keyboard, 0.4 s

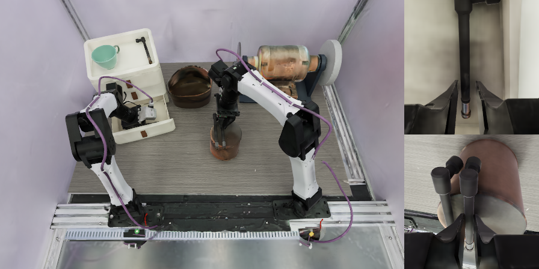R 48 761 470, -17 99 2, 99 17 4, 11. L -323 881 548, 36 92 18, 12 15 -98, 19. Camera 909, -3 87 49, 100 4 0

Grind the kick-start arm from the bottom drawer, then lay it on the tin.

R> d1 f7 s1 x11 L> a1 r2 w2 i1 x19
